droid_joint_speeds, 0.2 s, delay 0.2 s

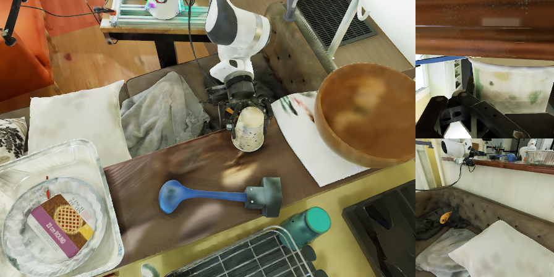R joints 68 58 -64 -75 -157 170 -152, 823 334 637, 98 16 -10, -17 99 -2, 79. Camera 1198 242 1370, -45 -2 -89, -2 100 -2

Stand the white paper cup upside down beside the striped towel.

[0.00, 0.00, 0.00, 0.00, 0.00, 0.00, 0.00, 0.00]
